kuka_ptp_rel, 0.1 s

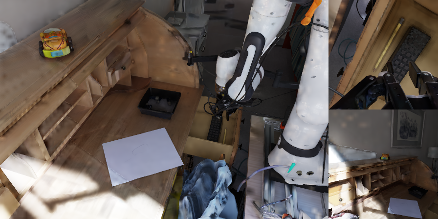R joints -17 10 -20 -165 -20 172 45, 258 -198 2, -10 -7 -99, 87 47 -12, 26. Camera 266 716 803, 22 -73 -65, -96 -29 0

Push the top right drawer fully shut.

PTP_REL {A1 0.33, A2 -0.62, A3 -0.13, A4 -0.11, A5 0.84, A6 -2.32, A7 -6.04}
GRIP(4.2)
